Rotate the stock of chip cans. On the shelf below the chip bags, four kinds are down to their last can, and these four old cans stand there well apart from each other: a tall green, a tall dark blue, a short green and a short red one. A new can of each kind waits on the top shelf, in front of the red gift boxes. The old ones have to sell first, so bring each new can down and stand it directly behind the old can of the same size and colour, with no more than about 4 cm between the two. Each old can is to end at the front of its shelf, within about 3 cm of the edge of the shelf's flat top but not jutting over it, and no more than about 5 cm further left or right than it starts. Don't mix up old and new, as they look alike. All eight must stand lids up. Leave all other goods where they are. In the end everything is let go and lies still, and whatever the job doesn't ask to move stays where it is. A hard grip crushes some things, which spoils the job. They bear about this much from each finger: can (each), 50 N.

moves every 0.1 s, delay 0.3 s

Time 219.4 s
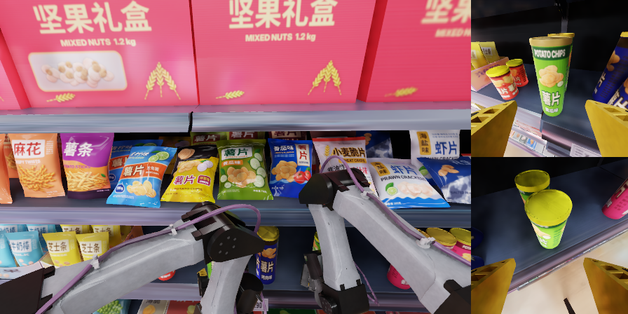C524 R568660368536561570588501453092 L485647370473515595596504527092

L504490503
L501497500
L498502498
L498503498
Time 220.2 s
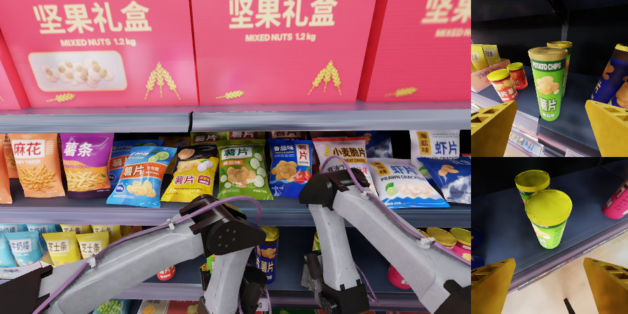C524 R568660368536561570588501453092 L486643371471514595596502529092

hold
hold
hold
hold
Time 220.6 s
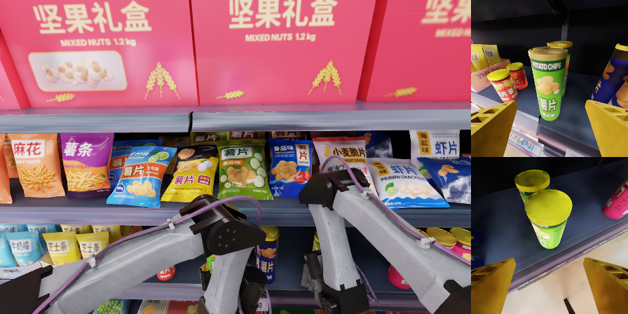C524 R568660368536561570588501453092 L486643371471514595596502529092

hold
hold
hold
hold
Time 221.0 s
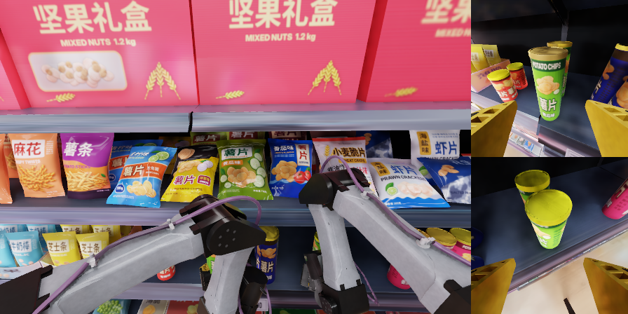C524 R568660368536561570588501453092 L486643371471514595596502529092

hold
hold
hold
hold
